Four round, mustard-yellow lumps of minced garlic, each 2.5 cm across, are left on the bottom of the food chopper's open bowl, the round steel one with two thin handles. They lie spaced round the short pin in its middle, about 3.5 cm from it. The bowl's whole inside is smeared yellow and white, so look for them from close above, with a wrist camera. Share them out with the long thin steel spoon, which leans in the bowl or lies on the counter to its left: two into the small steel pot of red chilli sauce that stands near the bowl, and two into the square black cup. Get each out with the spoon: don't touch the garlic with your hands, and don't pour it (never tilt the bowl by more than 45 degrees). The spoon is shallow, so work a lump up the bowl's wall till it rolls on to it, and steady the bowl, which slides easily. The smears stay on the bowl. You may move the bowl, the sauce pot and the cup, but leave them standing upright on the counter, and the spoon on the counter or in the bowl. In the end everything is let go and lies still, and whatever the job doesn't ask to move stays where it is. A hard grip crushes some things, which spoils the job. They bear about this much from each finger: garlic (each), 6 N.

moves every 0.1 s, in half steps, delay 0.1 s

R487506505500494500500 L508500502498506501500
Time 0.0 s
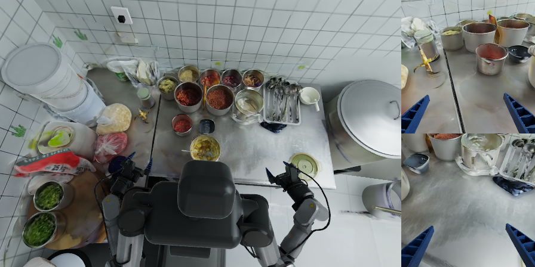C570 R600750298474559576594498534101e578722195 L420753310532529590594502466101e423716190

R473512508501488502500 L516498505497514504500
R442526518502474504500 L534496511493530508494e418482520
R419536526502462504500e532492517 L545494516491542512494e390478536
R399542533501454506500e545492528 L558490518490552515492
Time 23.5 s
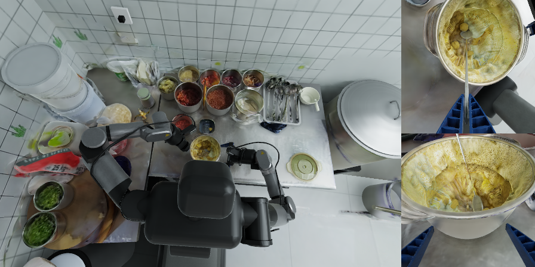C570 R525784320415550517520500598101e591732245 L481756320539592493564468430006e399669302

L482522505510506481495
L490510508509504484495
L492506507507504487495
L494500506508504489495
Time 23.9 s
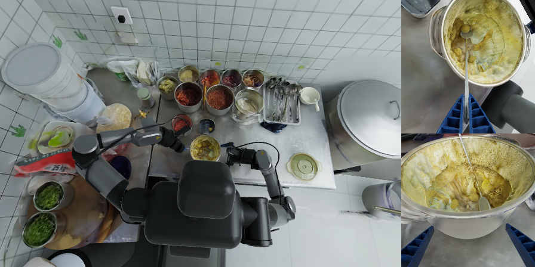C570 R525784320415550517520500598101e591732245 L477760322551586497555465424006e390673295

L492498507508502489495
L488496500508504486495
L485496497511506483495
L477500495515506478495
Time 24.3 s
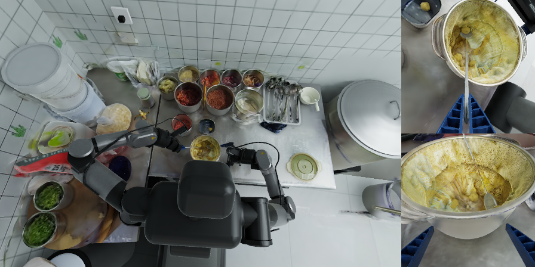C570 R525784320415550517520500598101e591732245 L475759322560580501548466419006e385674289

L473502492519506476495
L467510491523506471495
L474512489523508471495
L475514496516502480495
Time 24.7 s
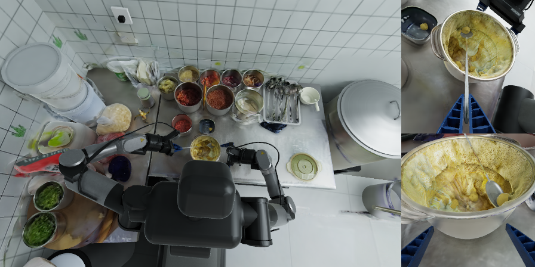C570 R525784320415550517520500598101e591732245 L471760321575566508535472410006e378678279

L472510504521504480495
L470502512530512476495
L466480521529514482495
L470456533525514491495
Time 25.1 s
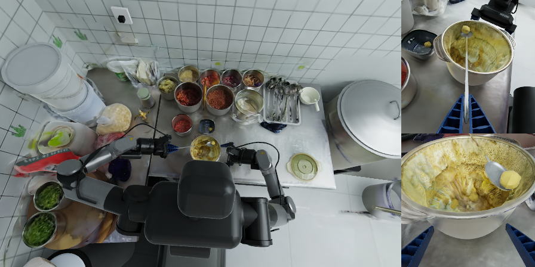C570 R525784320415550517520500598101e591732245 L465759323584553513524485404006e375683272

L481444554521512500495
L489448568515508506495
L496474589510506506495
L501500602505504504495e535552560
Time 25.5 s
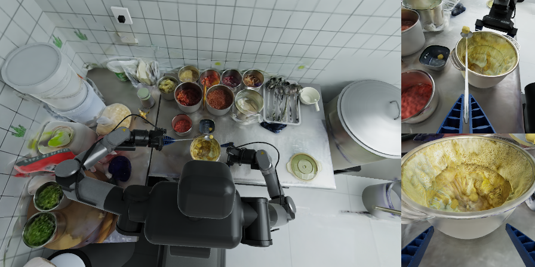C570 R525784320415550517520500598101e591732245 L462750336584553513517496402006e378685276

L503526605501504506495e548564572
L505534605501504506495
L505538593499502507495
L505538584500502509495
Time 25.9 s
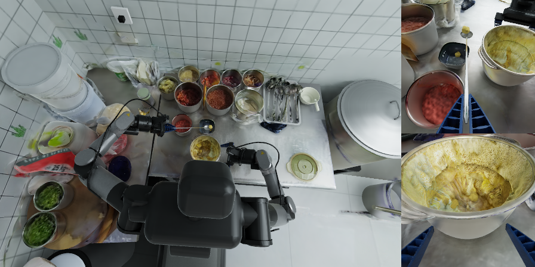C570 R525784320415550517520500598101e591732245 L462757356581557510515496401006e387695289

L503526560501502506495
L505516538
L501508518
L501502506
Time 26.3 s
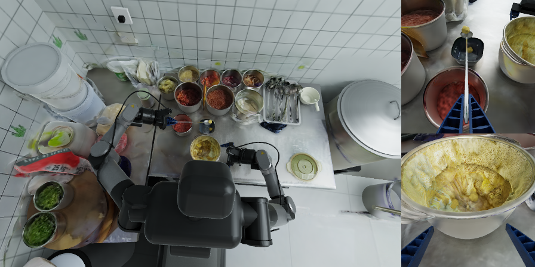C570 R525784320415550517520500598101e591732245 L463762365580559510515497401006e396699297

hold
hold
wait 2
L502502499500500504495
L502502499499500507495
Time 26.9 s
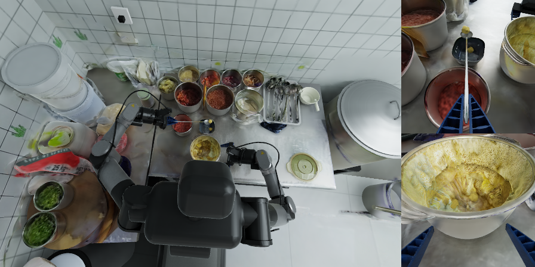C570 R525784320415550517520500598101e591732245 L463762365579560510515497401006e397698298

L507500501500500516495
L510502501497500524495
L521490500497502531495
L524482503497502540495
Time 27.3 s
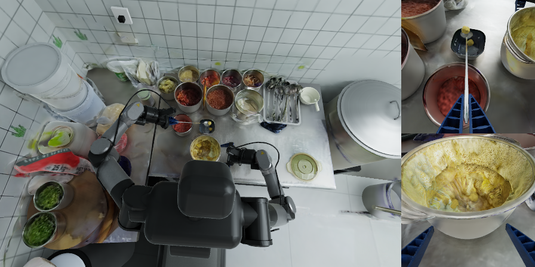C570 R525784320415550517520500598101e591732245 L465762364568572508516496401006e399692301

L537460505496504548495
L545446507497502552495
L550438509498504547495
L548444508498504542495
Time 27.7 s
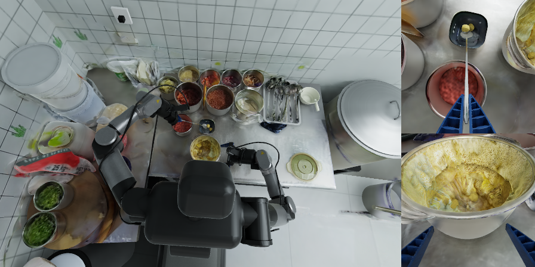C570 R525784320415550517520500598101e591732245 L472754365540592504516497401006e410680309

L533462509499502530495
L525472509499502519495
L507490505499498510495
L504496503
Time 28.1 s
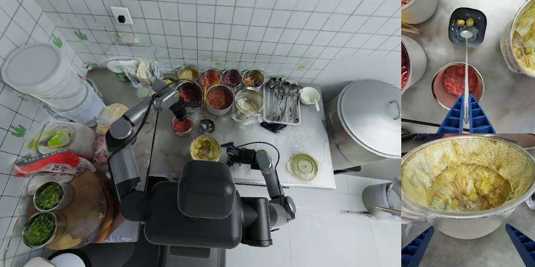C570 R525784320415550517520500598101e591732245 L478748366525597502515498401006e422673314

hold
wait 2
L490490499503500496495
L485478494502500492495
L474454482502502483495
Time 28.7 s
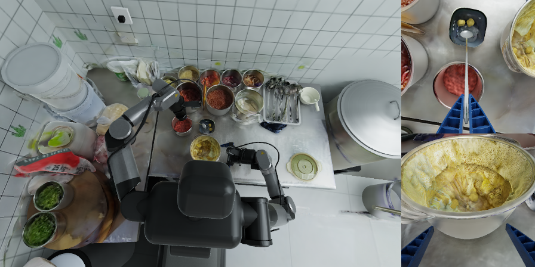C570 R525784320415550517520500598101e591732245 L476746366527596503516499401006e418672312

L466436471503504476495
L456424458503502476495
L458420443503502476495
L463430424503502480495
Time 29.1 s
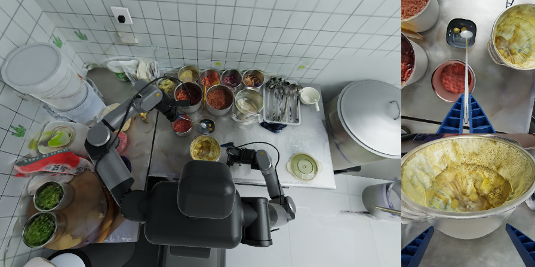C570 R525784320415550517520500598101e591732245 L468731357543590503513498401006e402667303

L465444412502502487495
L475472393500504496495
L479490384500504500495
L488508379499506507495
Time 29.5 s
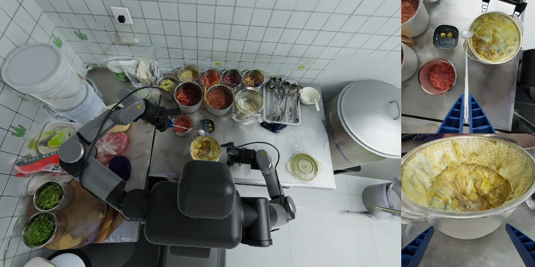C570 R525784320415550517520500598101e591732245 L462724336548588503511498401006e388662289

L491516384499504514495
L511522403497504524495
L524520423498504533495
L550526450498504542495
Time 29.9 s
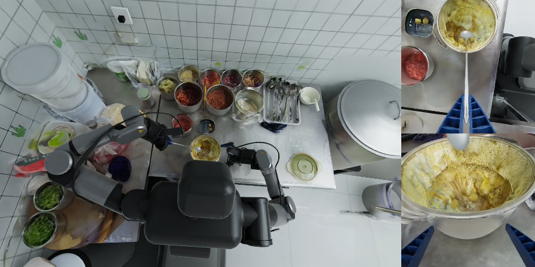C570 R525784320415550517520500598101e591732245 L463728316532595500511496401006e389659288

L565532473497504549495
L573536487497504545495
L569540496498502538495
L548532501498502526495e614478542
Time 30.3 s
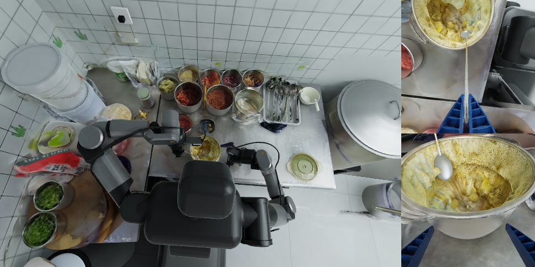C570 R525784320415550517520500598101e591732245 L476736313501600498512498401006e410658305

L532522501500502516495e579470516
L514508504502500508495
L504504500
hold
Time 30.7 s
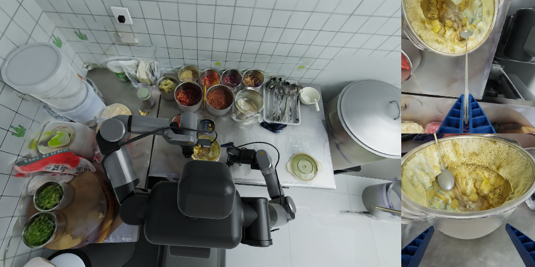C570 R525784320415550517520500598101e591732245 L480738313494600498511499401006e423656310

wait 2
L502506499
L502514499
L502526499498498501495
L503534496e518486499
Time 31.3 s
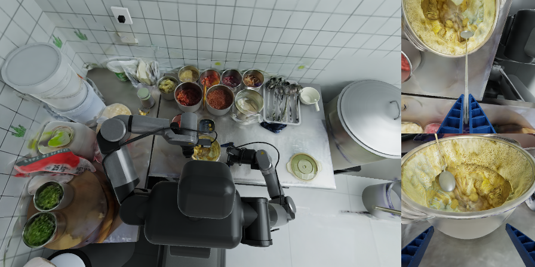C570 R525784320415550517520500598101e591732245 L480741313494600498512498401006e424655310

L501528497e518478495
L498516501
L496516497501500497495
L495518498502500492495
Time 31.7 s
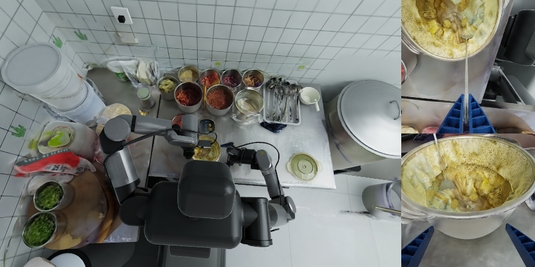C570 R525784320415550517520500598101e591732245 L481745313495600498512498401006e424654310

L493518499502500487495
L497518499500500484495
L512514500500500488495
L524508503499500494495
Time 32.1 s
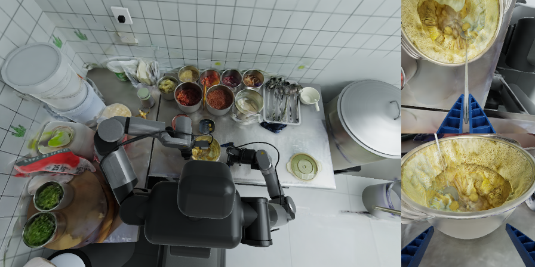C570 R525784320415550517520500598101e591732245 L481749313504600499513498401006e421656309

L536504503
L539502504
L526504511503514496495
L514504517506526494495
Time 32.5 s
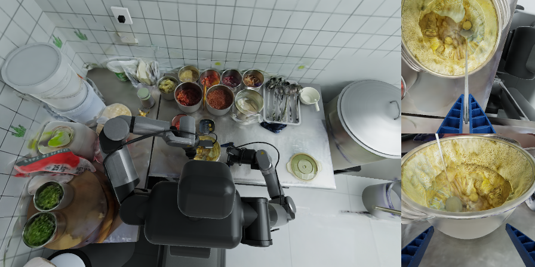C570 R525784320415550517520500598101e591732245 L487749315506600499508498400006e423658310

L498506529510540492495
L486508537512552489495
L483510539510554490495
L484510538510550490495
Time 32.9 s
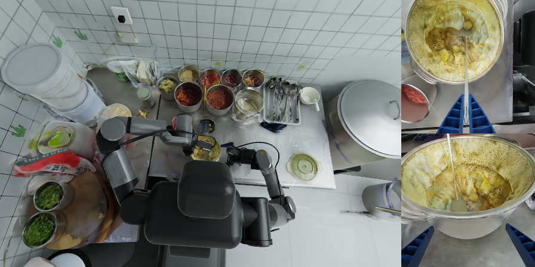C570 R525784320415550517520500598101e591732245 L485751321513599503472506404006e418660310

L491506530507534492495
L492504518503522494495
L498502508503510496495
hold
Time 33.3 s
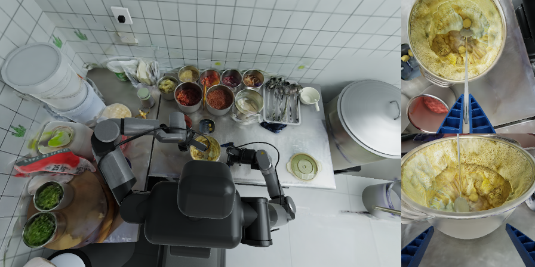C570 R525784320415550517520500598101e591732245 L484752326518598504456512411006e414662309

hold
hold
hold
L498502501502506499495
L496504500505510497495
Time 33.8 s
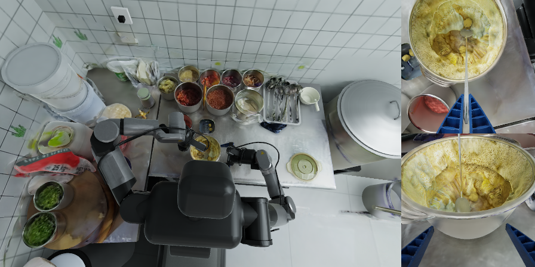C570 R525784320415550517520500598101e591732245 L484752326518598505454513412006e412662308

L489510497506510490495
L484518495505512484495
L478530494497504479495
L476536490490498474495
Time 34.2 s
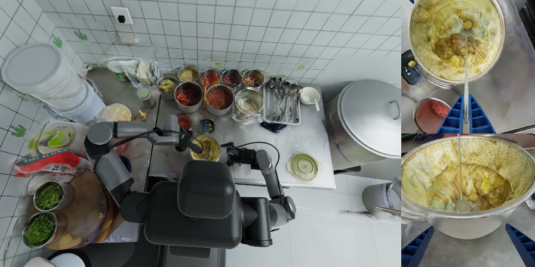C570 R525784320415550517520500598101e591732245 L482755326530595506450521416006e404665304

L476534490488494474495
L479530491487490477495
L486520492488492482495
L490514494489492483495
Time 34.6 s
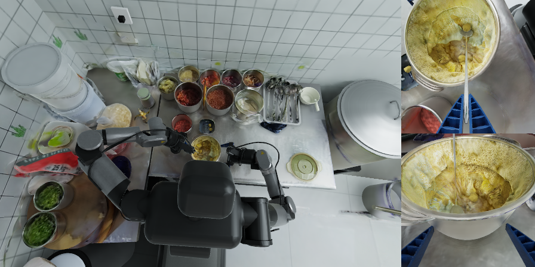C570 R525784320415550517520500598101e591732245 L478761324545589500457522413006e394670298

L491510496490494485495
L489508497491494487495
L488502502491494484495
L484500504490494482495
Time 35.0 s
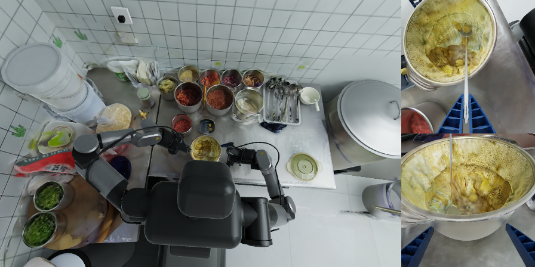C570 R525784320415550517520500598101e591732245 L477762323555584495461521410006e390674294

L478502505486492478495
L475502505482492476495
L472508506477490471495
L472510506475490468495
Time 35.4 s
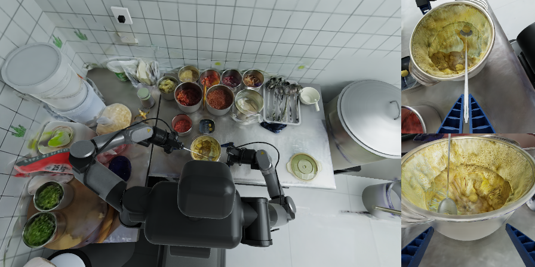C570 R525784320415550517520500598101e591732245 L472762324569571489468517407006e385679289

L469504490475482468495
L469496476476476470495e469536448
L458482473480472481495e462502439
L452468479485470490495
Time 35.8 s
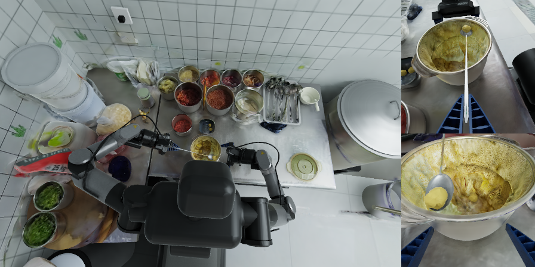C570 R525784320415550517520500598101e591732245 L466760321584554491485506401006e380684281

L445458503489476497495
L439458527490480503495
L435458552495482503495
L433464560496484502495
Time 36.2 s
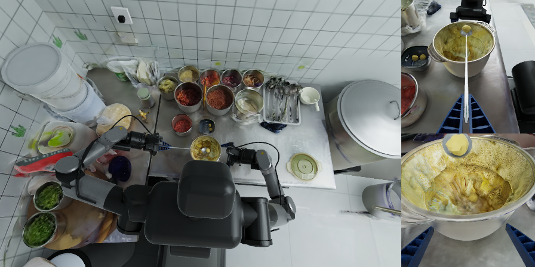C570 R525784320415550517520500598101e591732245 L454752324584554500500500400006e376678274

L433476564497486504495
L434484566499486503495
L435494565501486502495
L435500565499486503495
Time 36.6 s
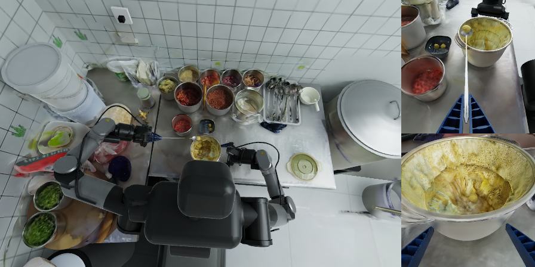C570 R525784320415550517520500598101e591732245 L440749337583556508510498401006e377678276

L438504566498488505495e513532523
L440506565499488507495e515534528
L449508560501488506495
L454508553499490507495
